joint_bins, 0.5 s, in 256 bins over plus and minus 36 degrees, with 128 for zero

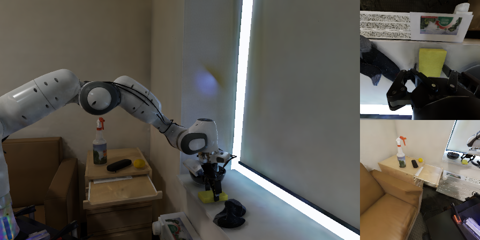R joints -36 60 -3 -70 3 137 4, 621 -486 59, 10 -10 -99, 70 71 0, 84. Camera -345 -807 554, 88 45 -16, 46 -89 3

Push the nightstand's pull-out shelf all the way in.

130 104 127 108 127 123 129 254
